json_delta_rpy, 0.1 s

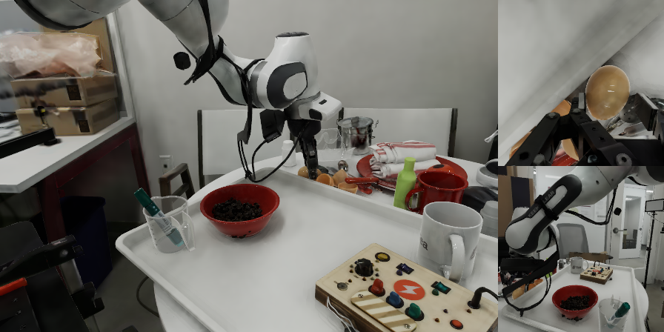R 790 159 36, 21 3 -98, 63 76 16, 51. Camera 156 -364 403, 58 71 -39, 76 -65 -6

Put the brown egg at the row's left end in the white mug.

{"arm": {"position": {"x": 0.5, "y": 0.1, "z": -2.5}}}
